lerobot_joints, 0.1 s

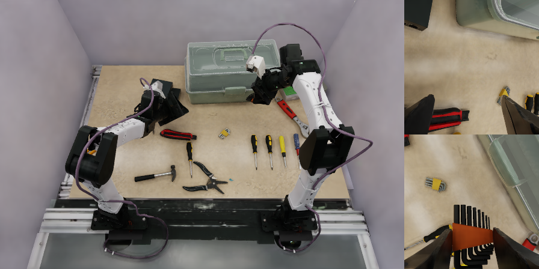R joints 7 107 106 -61 -33 -52, 420 -197 225, 32 59 -74, 90 -43 4, 47. L joints -18 99 54 12 11 -42, 414 109 103, 70 -43 -58, 4 -78 62, 82. Camera -159 14 975, 48 -1 -88, 0 -100 1
{"right_j1.pos": 6.8, "right_j2.pos": 107.0, "right_j3.pos": 105.5, "right_j4.pos": -61.5, "right_j5.pos": -32.9, "right_j6.pos": -52.1, "right_grip.pos": 51, "left_j1.pos": -18.3, "left_j2.pos": 99.4, "left_j3.pos": 53.6, "left_j4.pos": 11.6, "left_j5.pos": 11.0, "left_j6.pos": -42.3, "left_grip.pos": 89}

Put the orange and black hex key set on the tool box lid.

{"right_j1.pos": 5.3, "right_j2.pos": 106.9, "right_j3.pos": 112.9, "right_j4.pos": -61.6, "right_j5.pos": -27.0, "right_j6.pos": -41.8, "right_grip.pos": 3, "left_j1.pos": -23.8, "left_j2.pos": 99.1, "left_j3.pos": 52.3, "left_j4.pos": 15.9, "left_j5.pos": 6.9, "left_j6.pos": -35.0, "left_grip.pos": 89}
